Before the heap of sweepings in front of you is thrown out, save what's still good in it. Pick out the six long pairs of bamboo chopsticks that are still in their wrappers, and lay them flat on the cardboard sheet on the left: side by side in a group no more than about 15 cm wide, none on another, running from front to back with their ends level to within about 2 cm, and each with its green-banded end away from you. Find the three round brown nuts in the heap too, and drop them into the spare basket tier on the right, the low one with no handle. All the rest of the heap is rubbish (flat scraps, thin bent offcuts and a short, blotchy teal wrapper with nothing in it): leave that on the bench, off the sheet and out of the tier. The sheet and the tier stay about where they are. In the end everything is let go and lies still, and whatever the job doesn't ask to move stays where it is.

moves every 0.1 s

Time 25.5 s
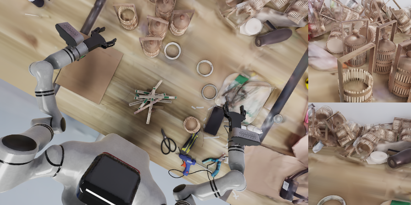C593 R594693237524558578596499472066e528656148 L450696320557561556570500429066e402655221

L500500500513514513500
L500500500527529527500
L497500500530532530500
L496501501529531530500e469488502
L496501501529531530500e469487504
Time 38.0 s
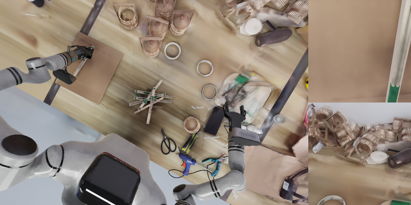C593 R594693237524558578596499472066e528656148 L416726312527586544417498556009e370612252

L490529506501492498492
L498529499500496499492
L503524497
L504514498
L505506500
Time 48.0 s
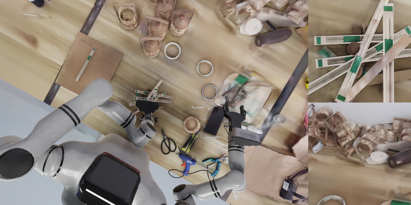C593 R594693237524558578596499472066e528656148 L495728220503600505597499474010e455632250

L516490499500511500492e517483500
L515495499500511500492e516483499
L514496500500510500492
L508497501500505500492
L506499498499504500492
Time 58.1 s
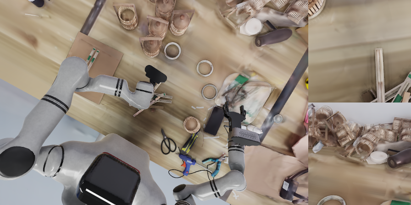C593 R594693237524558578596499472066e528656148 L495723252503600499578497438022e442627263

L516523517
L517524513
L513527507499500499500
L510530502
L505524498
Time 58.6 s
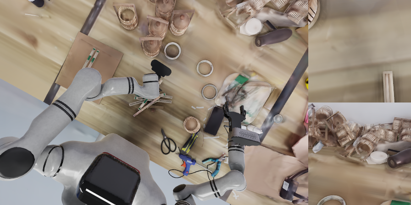C593 R594693237524558578596499472066e528656148 L501737259503600499578497438022e449631256

L504515495
L503508496
L502504498
L502501499500500499478e501496503
L501500499500500499478e500496504
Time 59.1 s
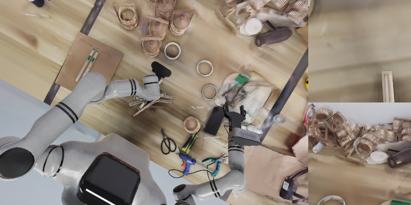C593 R594693237524558578596499472066e528656148 L501741258504600499578496438010e451632253

L502499499499500499489
L501499502500500499492
L501499501500499500492
L500500500500500500492
L500495500
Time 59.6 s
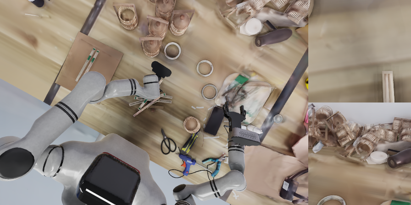C593 R594693237524558578596499472066e528656148 L502740257505600499578496438009e451631254

L500489499
L498484503
L498480503
L499479504
L500478504
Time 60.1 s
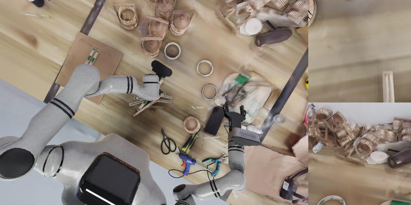C593 R594693237524558578596499472066e528656148 L502731257504600498578495438009e449627259

L500478503
L500478502e499483512
L499487503e500487508
L500495504
hold
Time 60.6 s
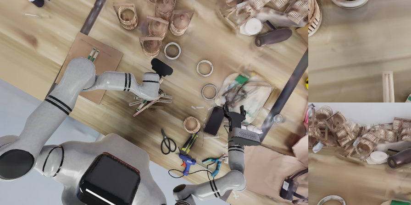C593 R594693237524558578596499472066e528656148 L502725258505600499578496438009e448622263

hold
hold
L500500500501523500492
L500500500502547500492
L501500501502552499492
L501500502502552499492
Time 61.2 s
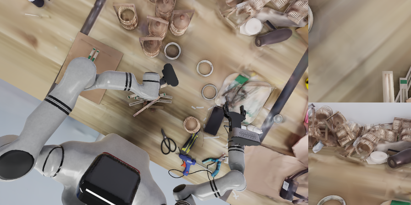C593 R594693237524558578596499472066e528656148 L502725257504600498521497402009e448621264

L487499504501536499492
L474499506500520499492
L465501510501517500492
L466501511501518499492
L467501510500518499492
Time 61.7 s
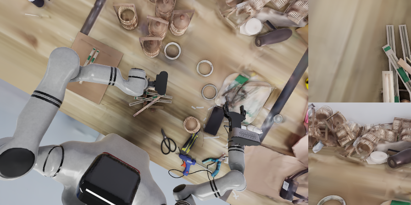C593 R594693237524558578596499472066e528656148 L489724259505600497475498403009e436619270

L466501510500517499492
L467500509499517499492
L466500509500517500492
L466500509500517500492
L467501508499518499492
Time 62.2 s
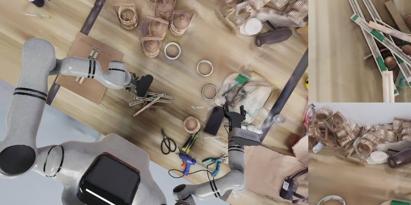C593 R594693237524558578596499472066e528656148 L472724263505600494442498418009e422615274

L466501509499517499492
L466500507499517500492
L466500507500517500492
L467500507500517499492e472496498
L466500507499517500492e472497496
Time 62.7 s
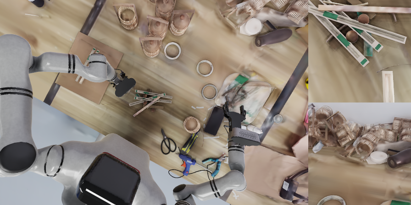C593 R594693237524558578596499472066e528656148 L456724267504600491417499444009e408611275

L465501507499517500492
L466501507499517500492
L466500507499517500492
L466500507499517500492
L465500507499517501492
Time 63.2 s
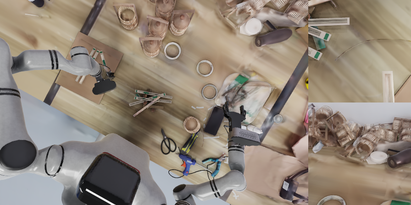C593 R594693237524558578596499472066e528656148 L439724270501599488402499478009e397608273

L466501507499516501492
L466501507499516500492e481498492
L465500507499517501492e481498492
L464500506499517501492
L466502506499517501492
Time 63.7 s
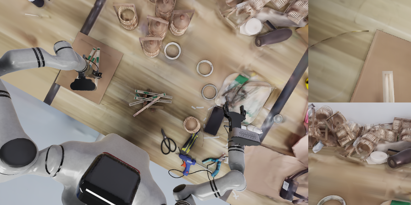C593 R594693237524558578596499472066e528656148 L422724273497599487401498514009e389606270

L466503507500517501492
L469508506499517501492
L469513506499517501492
L478522503499517500492
L486529500499517501492
